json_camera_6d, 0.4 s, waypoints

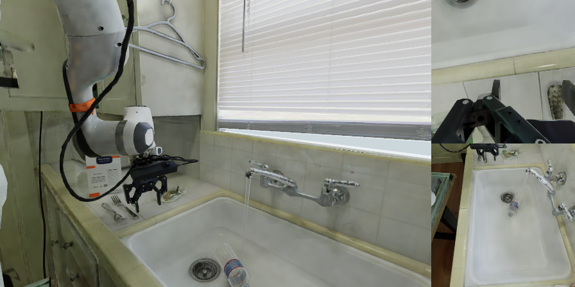R -234 220 735, 2 96 27, -82 17 -55, 68. Camera 567, 1 -98 -18
{"arm": {"position": [-0.234, 0.220, 0.735], "rotation": [0.572, 0.215, -0.792, -0.820, 0.172, -0.546], "gripper": 0.068}}

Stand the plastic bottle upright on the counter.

{"arm": {"position": [-0.167, 0.248, 0.712], "rotation": [0.477, 0.333, -0.813, -0.877, 0.126, -0.463], "gripper": 0.082}}
